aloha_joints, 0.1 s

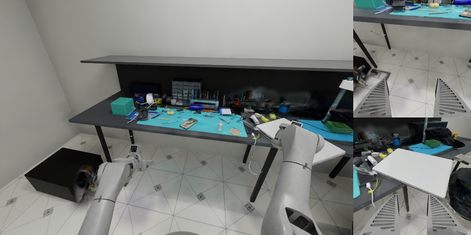R joints -52 8 26 -111 5 -68 -32, 466 -541 92, 54 -57 -62, -73 -69 0, 74. L joints 69 1 -1 -102 0 56 0, 502 240 -55, 74 1 -67, 1 -100 0, 119. Base. Camera -112 22 601, 87 1 -49, 1 -100 -1
[1.196, 0.011, -0.012, -1.782, -0.002, 0.970, -0.008, 0.99, -0.905, 0.142, 0.460, -1.934, 0.094, -1.192, -0.563, 0.61, 0.000, 0.000, 0.000]

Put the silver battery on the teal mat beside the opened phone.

[1.196, 0.011, -0.012, -1.782, -0.002, 0.970, -0.008, 0.99, -0.905, 0.142, 0.460, -1.934, 0.094, -1.192, -0.563, 0.61, 0.009, 0.004, 0.012]
